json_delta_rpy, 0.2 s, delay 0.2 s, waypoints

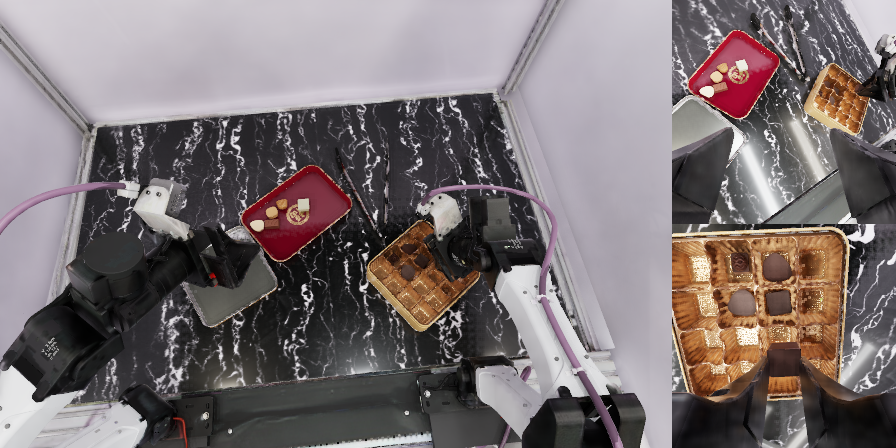R 246 -281 110, 44 27 -86, 56 -83 2, 28. L 234 105 330, 74 -54 -40, -41 -83 37, 87. Camera -19 -45 915, 41 -3 -91, -9 -100 -1

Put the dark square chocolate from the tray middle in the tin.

{"right": {"position": {"x": -2.6, "y": 3.4, "z": -3.0}, "rotation": {"roll": 1.4, "pitch": 0.2, "yaw": 1.6}, "grip": 0.17}, "left": {"position": {"x": 0.0, "y": 0.0, "z": 0.4}, "rotation": {"roll": -0.1, "pitch": -0.1, "yaw": 0.0}}}
